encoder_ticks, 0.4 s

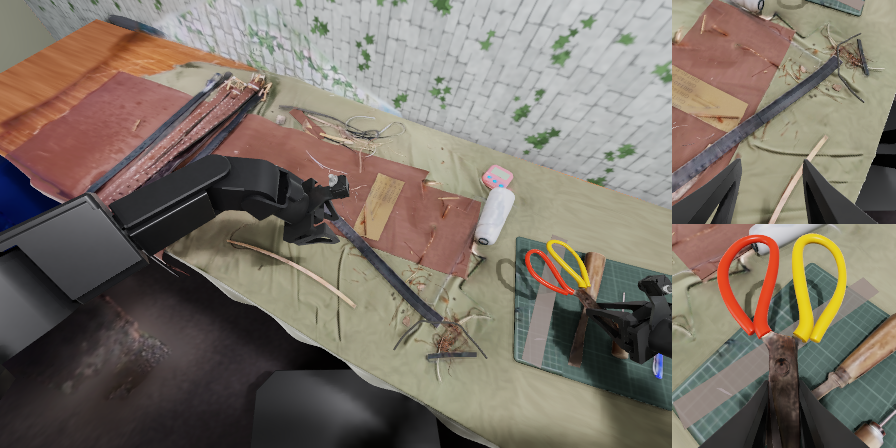R joints -1 77 66 -84 -64 6 -16, 349 -470 92, 60 28 -75, 41 -91 -1, 22. L joints 40 -30 -63 85 43 -43 -41, 490 28 178, 0 -65 -76, -100 0 0, 46. Torso joints 0. Base. Camera 216 25 665, 50 0 -86, -2 -100 0
2032,2925,2800,1096,1325,2112,1863,22,2499,1706,1336,3013,2534,1554,1577,46,0,0,0,2048

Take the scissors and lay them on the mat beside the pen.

2087,2943,2807,1135,1191,2097,1793,0,2499,1706,1336,3013,2534,1554,1577,47,0,0,0,2048
